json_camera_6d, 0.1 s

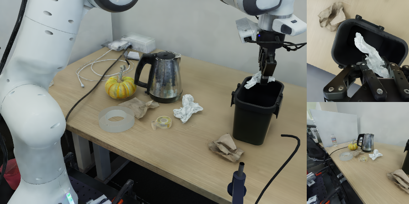R 347 -76 1008, 0 84 55, 12 -54 83, 37. Camera 695, -1 -84 -55
{"arm": {"position": [0.347, -0.076, 1.008], "rotation": [-0.992, -0.067, 0.103, 0.123, -0.544, 0.830], "gripper": 0.037}}

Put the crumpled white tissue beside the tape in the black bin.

{"arm": {"position": [0.347, -0.074, 1.009], "rotation": [-0.992, -0.068, 0.103, 0.123, -0.545, 0.829], "gripper": 0.000}}
